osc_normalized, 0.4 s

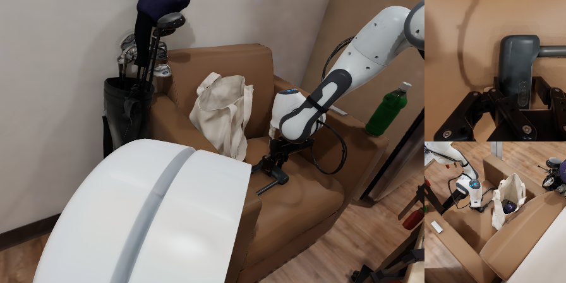R 568 -57 -196, -14 3 -99, 18 98 1, 54. Camera 279 680 482, 53 -60 -60, -70 -71 9

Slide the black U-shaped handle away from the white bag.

[-0.032, -0.229, -0.015, -0.012, -0.001, 0.592, 0.69]
